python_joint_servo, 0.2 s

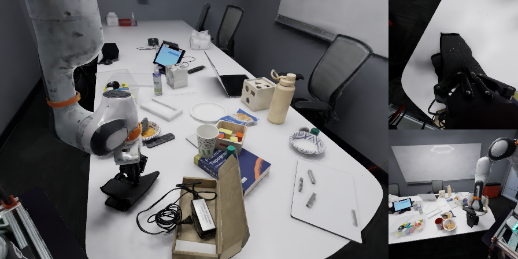R joints 21 31 1 -150 5 182 95, 364 134 36, -1 0 -100, 98 17 -1, 9. Camera 125 -336 634, 61 53 -59, 67 -74 3
arm.servo_j([0.368, 0.540, 0.015, -2.626, 0.094, 3.180, 1.660])
arm.gripper.move(0.009)

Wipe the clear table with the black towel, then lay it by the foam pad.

arm.servo_j([0.301, 0.576, -0.003, -2.531, 0.052, 3.126, 1.585])
arm.gripper.move(0.000)
